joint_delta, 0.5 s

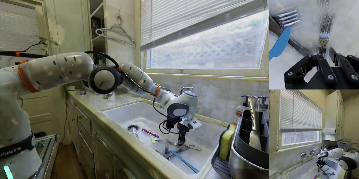R joints -5 74 -7 -51 22 127 26, 780 -82 26, 7 19 -98, 71 68 18, 21. Camera 233 -518 494, 44 88 -18, 89 -45 0

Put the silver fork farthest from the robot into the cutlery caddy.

R504505495502496515503501
